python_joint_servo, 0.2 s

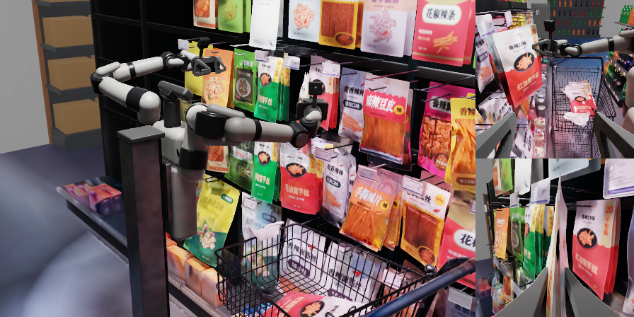R joints -78 115 -74 -118 110 -19 -68, 394 -291 1326, 54 80 25, 83 -56 -2, 14. L joints -104 102 -72 -122 102 11 -76, 301 118 1375, 2 -100 -5, -100 -2 1, 69. Torso joints 599. Base. Camera -877 -1589 1768, 56 75 -34, 80 -60 0
right.servo_j([-1.368, 2.004, -1.292, -2.058, 1.914, -0.332, -1.182])
right.gripper.move(0.014)
left.servo_j([-1.819, 1.784, -1.250, -2.124, 1.780, 0.193, -1.330])
left.gripper.move(0.069)
torso.move(0.599)
base.move(0.000, 0.000, 0.000)

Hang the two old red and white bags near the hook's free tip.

right.servo_j([-1.357, 1.943, -1.222, -1.999, 1.960, -0.243, -1.182])
right.gripper.move(0.000)
left.gripper.move(0.070)
base.move(0.000, 0.000, 0.001)
